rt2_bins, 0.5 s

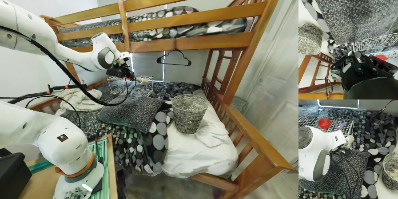R 381 360 424, 47 34 -81, -53 85 5, 22. Camera 235 -351 620, 33 81 -48, 91 -40 -5

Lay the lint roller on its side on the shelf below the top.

0 118 146 120 130 112 155 255
